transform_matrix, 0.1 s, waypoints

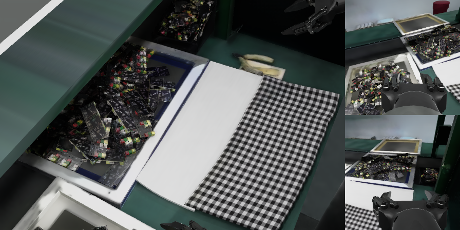R 301 -339 218, 80 22 -56, 26 -97 -1, 89. L 318 301 206, 78 -20 -59, -29 -96 -6, 58. Camera 149 550 889, 30 -56 -77, -88 -47 0
right matrix: 0.542 0.256 0.800 0.301 0.137 -0.967 0.216 -0.339 0.829 -0.008 -0.559 0.218; gripper: 0.089
left matrix: 0.549 -0.289 0.784 0.318 -0.214 -0.956 -0.202 0.301 0.808 -0.057 -0.587 0.206; gripper: 0.058

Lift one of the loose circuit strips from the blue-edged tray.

left matrix: 0.557 -0.266 0.787 0.323 -0.182 -0.963 -0.197 0.286 0.810 -0.033 -0.585 0.203; gripper: 0.057
